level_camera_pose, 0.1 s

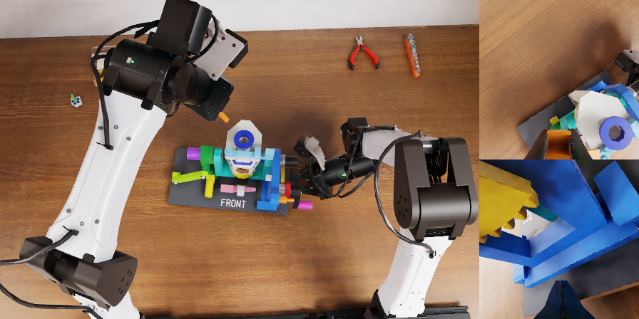R 123 876 273, -85 49 -19, 23 67 71, 0. L -34 603 358, 33 87 38, 79 -3 -61, 13. Camera 906, 1 93 36, 100 -1 0
R531719318415549481523567571000 L492651339533587538579497439013

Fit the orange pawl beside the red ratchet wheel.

L499648336537584540569503428000
